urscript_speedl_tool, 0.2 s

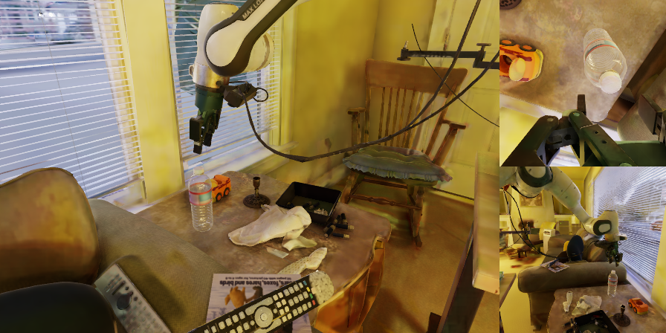R -131 288 791, -20 98 5, -29 -1 -96, 56. Camera 544, -1 40 91, 100 1 0

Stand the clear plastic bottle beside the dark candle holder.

speedl(in_tool([0.007, 0.008, 0.032, 0.00, -0.01, -0.01]), a=5)
rq_move(93)
